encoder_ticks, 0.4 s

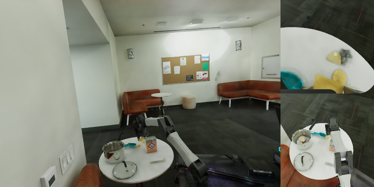R joints -47 147 133 -32 5 -1, 420 -471 59, 41 -57 -71, -76 -65 8, 61. Camera 138 696 646, 21 -97 -14, -98 -20 -9
1515,3716,3562,1683,2106,2032,61

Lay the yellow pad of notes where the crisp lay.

1524,3621,3498,1719,2098,2032,45
